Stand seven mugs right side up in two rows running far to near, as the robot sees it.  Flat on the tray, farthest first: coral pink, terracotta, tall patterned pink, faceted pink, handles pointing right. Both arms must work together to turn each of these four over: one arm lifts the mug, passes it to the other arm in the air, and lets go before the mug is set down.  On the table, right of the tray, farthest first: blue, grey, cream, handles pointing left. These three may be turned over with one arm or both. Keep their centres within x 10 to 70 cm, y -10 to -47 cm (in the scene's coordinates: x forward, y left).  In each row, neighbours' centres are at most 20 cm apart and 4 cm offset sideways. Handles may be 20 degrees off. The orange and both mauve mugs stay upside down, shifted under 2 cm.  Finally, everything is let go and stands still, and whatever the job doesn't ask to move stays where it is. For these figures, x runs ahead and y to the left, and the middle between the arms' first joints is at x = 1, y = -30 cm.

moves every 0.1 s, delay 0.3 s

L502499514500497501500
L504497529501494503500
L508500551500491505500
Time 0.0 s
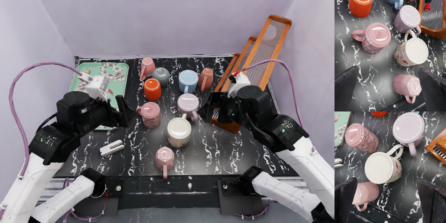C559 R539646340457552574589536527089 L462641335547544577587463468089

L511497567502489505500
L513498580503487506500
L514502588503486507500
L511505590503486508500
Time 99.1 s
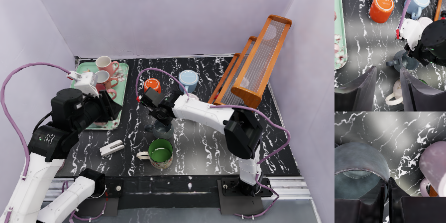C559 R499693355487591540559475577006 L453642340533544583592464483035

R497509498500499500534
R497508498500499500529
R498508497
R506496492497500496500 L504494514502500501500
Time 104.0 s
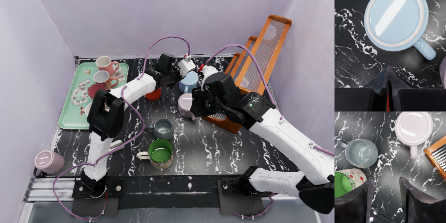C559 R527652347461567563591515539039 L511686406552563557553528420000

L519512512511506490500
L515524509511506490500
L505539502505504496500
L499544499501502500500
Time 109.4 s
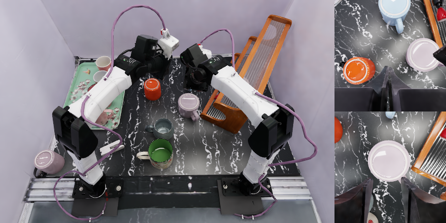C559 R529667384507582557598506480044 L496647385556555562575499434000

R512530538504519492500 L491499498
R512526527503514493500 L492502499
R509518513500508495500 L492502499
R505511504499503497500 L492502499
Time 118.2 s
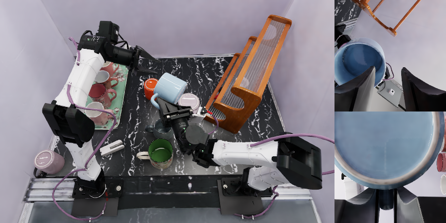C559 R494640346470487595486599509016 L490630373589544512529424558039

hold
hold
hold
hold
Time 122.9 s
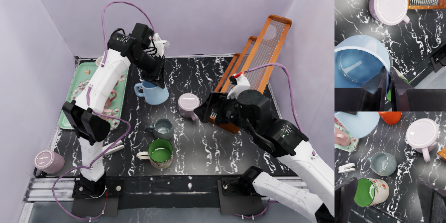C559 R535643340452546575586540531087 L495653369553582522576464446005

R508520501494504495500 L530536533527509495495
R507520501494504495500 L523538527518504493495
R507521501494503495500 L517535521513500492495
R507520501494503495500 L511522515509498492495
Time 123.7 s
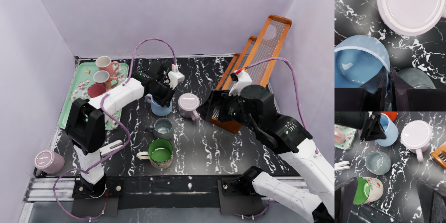C559 R537641340453546575587539531087 L500687370551582527564484425005

R505514498496502497500 L505489507503498496495
R503510498497501498500 L506488508503498496495
R501505499 L506488508503498495495
L506488508503498495495
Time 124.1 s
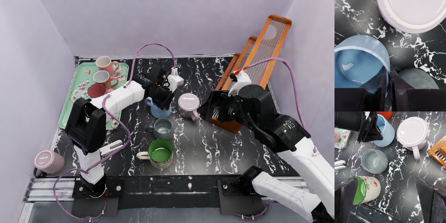C559 R538644341456550574589537528087 L500690369551582526564484425005

L506488508503498496495
L506488507503498496495
L505489507503499496495
L504489506503499497495
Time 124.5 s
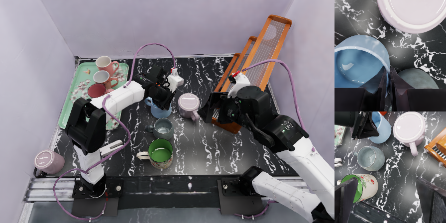C559 R539646340457552574589536527087 L500690369551582526565484426005

L503490505503500497495
L503491504502500498495
L502492503
L502493502
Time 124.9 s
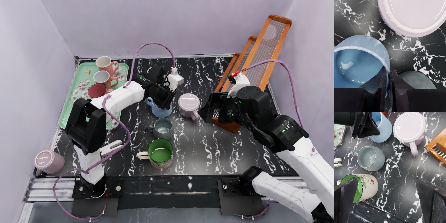C559 R539646340457552574589536527087 L501689370552581528565483426005

L501493502
L501494501
L500496501
L500497500
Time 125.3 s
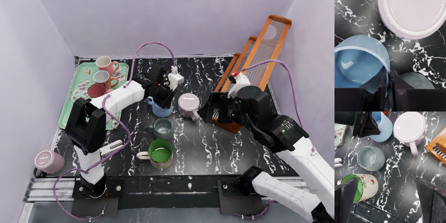C559 R539646340457552574589536527087 L501689371553580528565483426005

hold
hold
hold
hold
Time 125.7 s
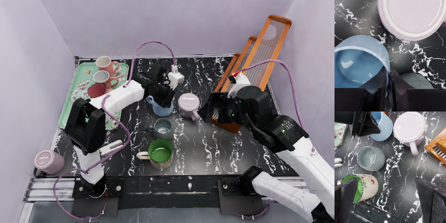C559 R539646340457552574589536527088 L502687371554579529565483426005

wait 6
L499509499502499502495
L499517499504499503495
L498525496504499504495
L498533492503499505495
L498532490500500505495
L497527492498500504495
L497518496499500503495
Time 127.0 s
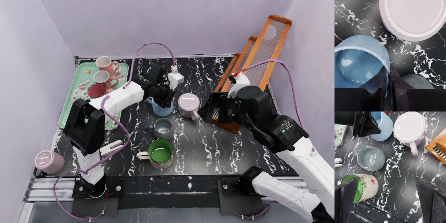C559 R539646340457551574589536527088 L501690370553579531565486426005

L497516498
L497517498499499503535
L497516497499499503535
L496517497499499503529
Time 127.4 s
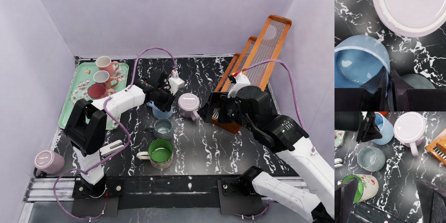C559 R539646340457551574589536527087 L501692369552580530565486425005

L494520494497499505500
L489512486493499508500
L484501479489500510500
L481476478489500508500
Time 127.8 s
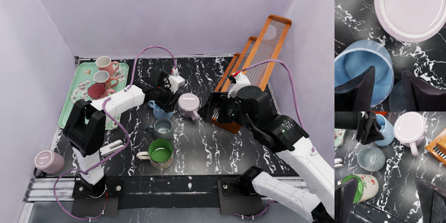C559 R539646340457551574589536527087 L502690371554578533565487425039

L480450481492501505500
L466426488501499498500
L451415490507498494500
L435419489512495491514
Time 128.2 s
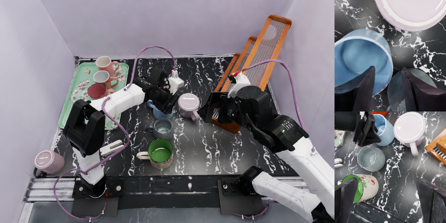C559 R539646340457551574589536527087 L500689368549582529566486426039

L431427488515494489514
L430443484517493489520
L430458480517492490511
L428469483519488490519
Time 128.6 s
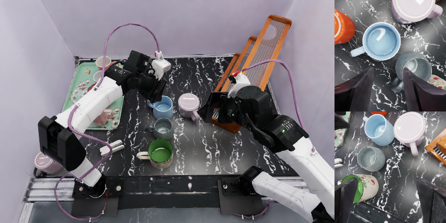C559 R539646340457551574589536527088 L483655368555569547570493429052

L428471486522485489512
L426476488523480490520
L425478490522476490512
L426481491519473490510
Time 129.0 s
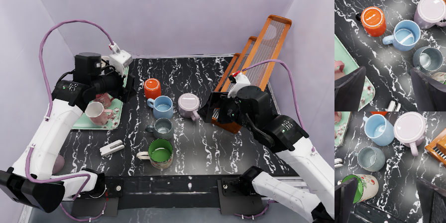C559 R539646340457551574589536527088 L456640360551550571581500442074

L427485491516472489500
L435489489511473489500
L442492487508475489500
L457495488505481491500
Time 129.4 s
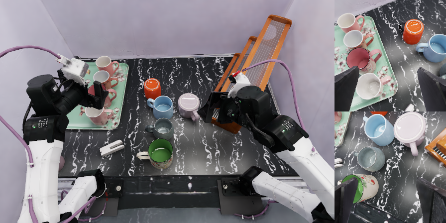C559 R539646340457551574589536527088 L432632354529528592595506468087

L467499490503485492500
L481506496500492494500
L489511501497496495500
L495514505496500495500
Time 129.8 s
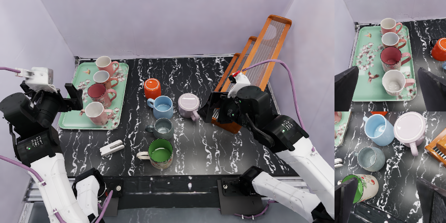C559 R539646340457551574589536527088 L413626347500514599600504499088

L496514506496501495500
L497514507495501495500
L497514507495501495500
L497514507495501495500
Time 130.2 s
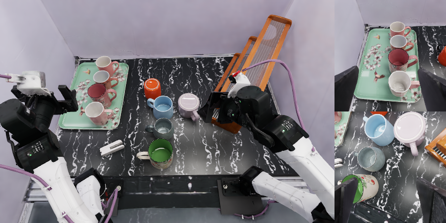C559 R539646340457551574589536527088 L410624344495510599600504505088

L496514507495501495500
L497513507496501495500
L498511505497501496500
L500507502498500497500
hold
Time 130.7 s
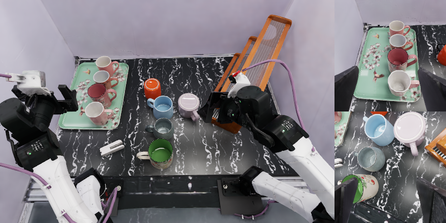C559 R539646340457551574589536527088 L410625345495512599600502505088

L501498499
hold
hold
hold
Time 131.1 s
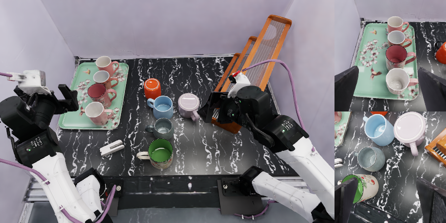C559 R539646340457551574589536527088 L409628347496514599600499504088

hold
R495502507499497495500
R489505513498494489500
R479510525496489482500
R471512535496485477500
R464519543495481472483 L499498500
R459526545495478470483 L499498500
R457526547496476470469 L499498500
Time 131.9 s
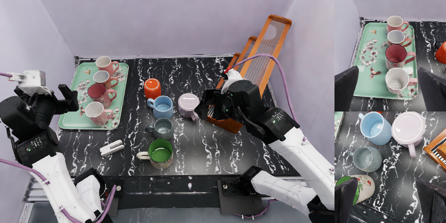C559 R533650348460560569592527530088 L409628346496515599600498504088

R457527548498475471480 L499498499
R460531547498476473474 L499498500
R463534545499477475486
R469535539498480479491
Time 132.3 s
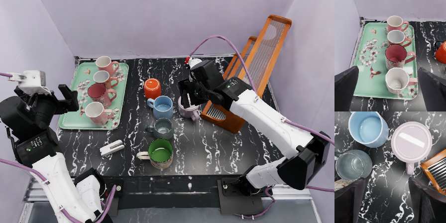C559 R520660363465574557589507545059 L409628346496515599600498504088

R473536533498482482500 L500498500
R481529523498487486500 L500498499
R486522515498490489500 L500498500
R492510506499495494500
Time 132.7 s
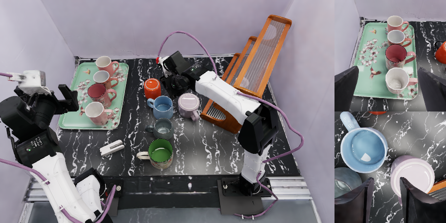C559 R506673379471583548578491562040 L409628346496515599600498504088

R496499501500498497500
R500494498
R501492498
R501492498
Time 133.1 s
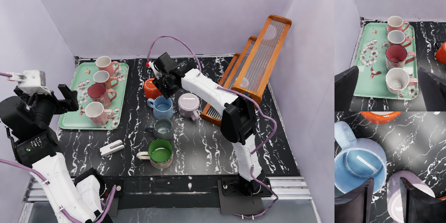C559 R500682385474586544572487568040 L409628346496515599600499505088

R501492498
R500492498
R501493499
R501496498
R502500498
R502502499
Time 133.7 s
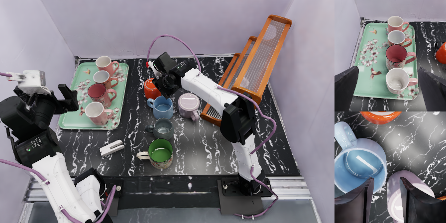C559 R500681385474586544572487568040 L409628346496515599600499505088

hold
hold
hold
hold
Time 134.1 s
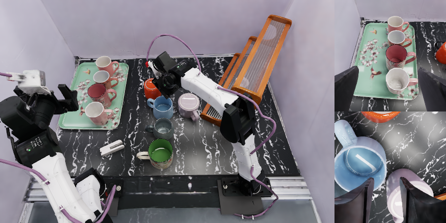C559 R500680384475586544571486569040 L409628346496515599600499505088

R495508507502498502500
R492515514504497504500
R492529514504497504500
R493543510502497503500
R496544503499498501500
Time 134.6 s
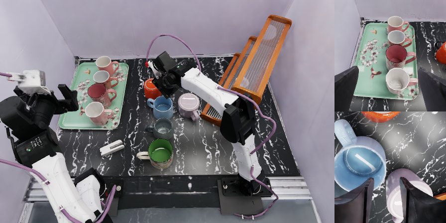C559 R500680385474586545571485569040 L409628346496515599600499505088

R497537501499499501500
R498525499498500501500
R500519497498500501500
R500514498
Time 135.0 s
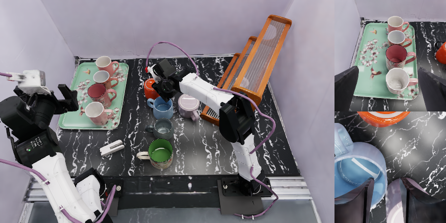C559 R499690386474586545569484570040 L409628346496515599600499505088

R501513498
R501512498
R501512498
R501511498498500501460
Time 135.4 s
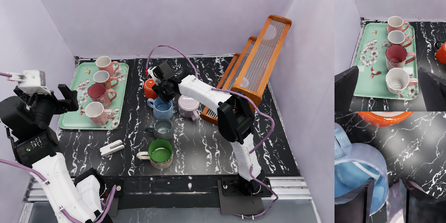C559 R499693386474586545569484571040 L409628346496515599600499505088

R501510498498500501460
R501507498498500501475
R501505497498500500494
R500499498499500500494
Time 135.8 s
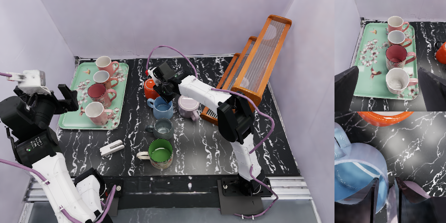C559 R499694386474586544569484571016 L409628346496515599600499505088

R499494498499500501494
R501482497
R502470495498500501494
R504452491497499499494
R505434490498497498495
R497415492502489501495
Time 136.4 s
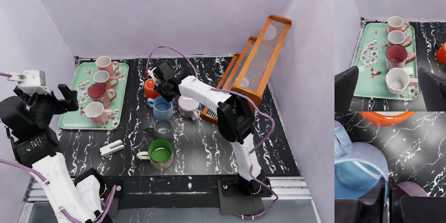C559 R499693385474587543569485571006 L409628346496515599600499505088

R491405492505481504495
R485417492506469507495
R481434492505459508495
R480486504502460505495
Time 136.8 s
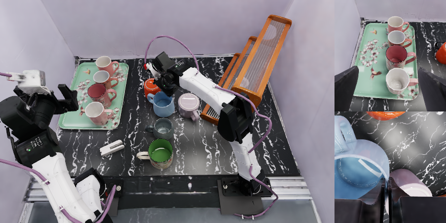C559 R499675385473587541564484575005 L409628346496515599600499505088

R479527518500464502495
R486551525501481501495
R488552528505495502495
R492532517506502505495
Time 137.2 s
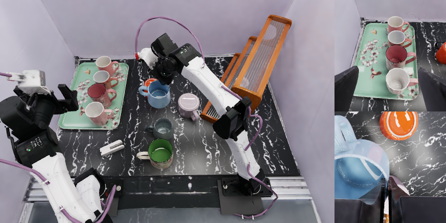C559 R492666386455584531535484592005 L409628346496515599600499505088

R491506511508503507495
R493481508508503508495
R495472503506502507495
R498472500504502505495
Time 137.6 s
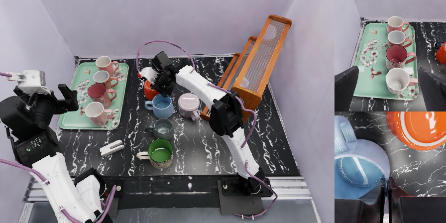C559 R494693388463590522530489595005 L409628346496515599600499505088

R498472500503502505495
R498472500503502505495
R499471500503502505495
R498472499503502505495
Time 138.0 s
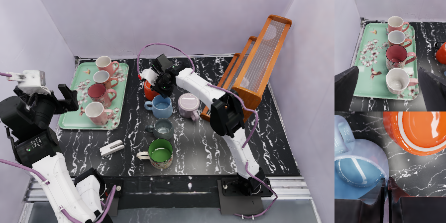C559 R493694389461589524530488595005 L409628346496515599600499505088

R498472499503502505495
R498472499503502505495
R498474499503502504495
R498478500503501504495
R499487500
R500497501
R499505500
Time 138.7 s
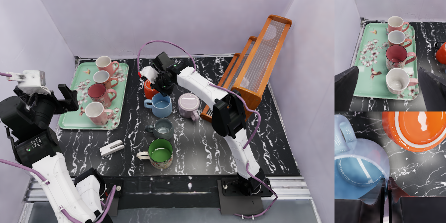C559 R493687389459587527533487594005 L409628346496515599600499505088

R499507500
R499507500
R499507500
R499506500
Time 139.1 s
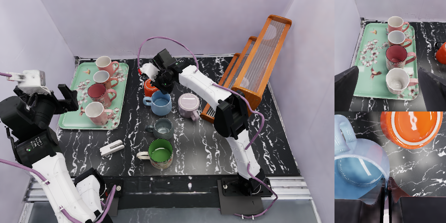C559 R493685389458586528533486593005 L409628346496515599600499505088

R499506500
R499506500
R499506500
R499506500
R498513498499493500495
R497520495498487501495
R498525495498486501495
R500524497499486501495
R501516502501493501495
R503510506501498500495
R503505507
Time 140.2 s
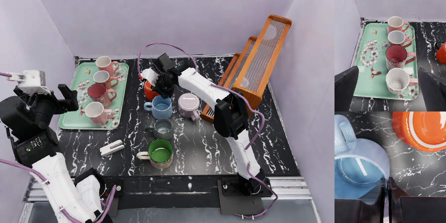C559 R493693385456588519524491597005 L409628346496515599600499505088

R504505505
R505505505501500499535
R505504505501500499535
R505504505501500499529
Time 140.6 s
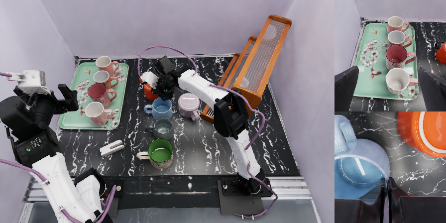C559 R493694385455587518522491597005 L409628346496515599600499505088

R507505503
R512496496497500495500
R515485488494500493500
R516464485493503494500
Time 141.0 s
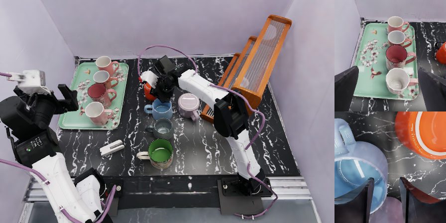C559 R492693386454587520523490597039 L409628346496515599600499505088

R515445485495506495500
R518427484499517502506
R524418480501528507506
R533417470502538514519
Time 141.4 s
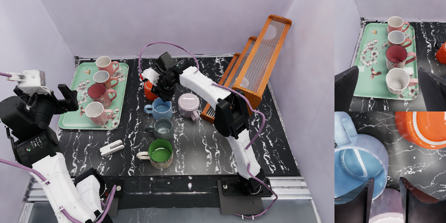C559 R494684385455587519524491597039 L409628346496515599600499505088

R536412465505544520515
R541425459504545524523
R539436461505545527514
R541457461503543528522
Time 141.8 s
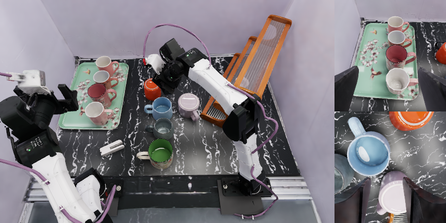C559 R502662377454583531549494587059 L409628346496515599600499505088

R543470461501541528513
R545480462500539529512
R546484464501538529500
R544491469502534527500
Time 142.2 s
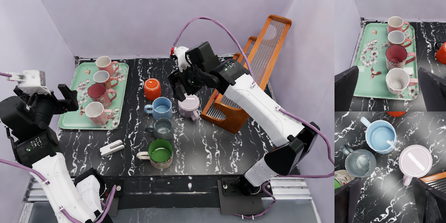C559 R517646359451570552578508563084 L409628346496515599600499505088

R540497473502530525500
R531502483501523519500
R524505490501518513500
R513504498501510506500
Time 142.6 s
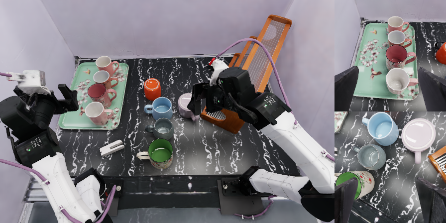C559 R530644345452558566587527540087 L409628346496515599600499505088

R506505502501505500500
R503503506501503498500
R502502507501503498500
R502502508501503498500
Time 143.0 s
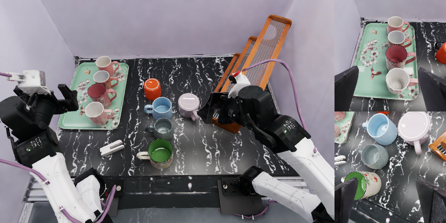C559 R538645339454551572588538529087 L409628346496515599600499505088

R502502507501503498500
R502502507501503498500
R502502507501503498500
R501502507501503498500
R501502506
R500502504
hold
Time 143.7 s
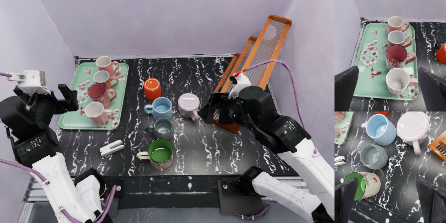C559 R538645339455551573588538528087 L409628346496515599600499505088

hold
hold
hold
hold
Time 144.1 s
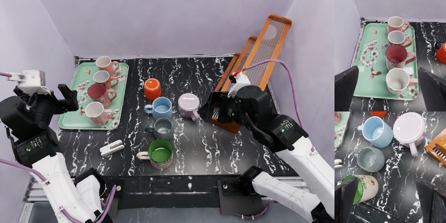C559 R539646341457551574589536526087 L409628346496515599600499505088

hold
hold
hold
hold
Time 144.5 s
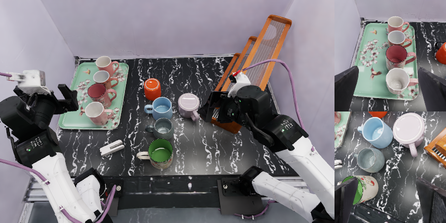C559 R539646341457551575589536526087 L409628346496515599600499505088

hold
hold
hold
hold
